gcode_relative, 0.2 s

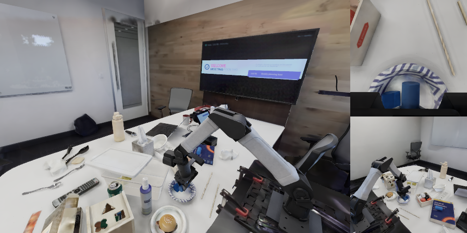R 424 72 53, 6 -40 -92, -99 7 -10, 26. Camera 87 534 648, 62 -71 -34, -75 -66 3

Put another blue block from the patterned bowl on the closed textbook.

G91 G1 X-2.6 Y-22.5 Z12.5 A0.1 B0.6 C1.2 S0.0
